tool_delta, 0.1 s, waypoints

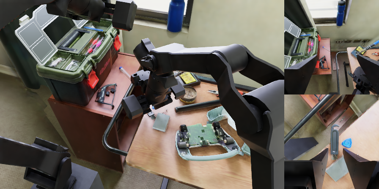R 27 530 424, -11 98 19, 88 0 48, 32. L -88 271 518, 27 65 71, 93 0 -36, 86. Camera 554, 0 74 68, 100 0 0

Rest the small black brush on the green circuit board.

R500499504501500498502 L500500500
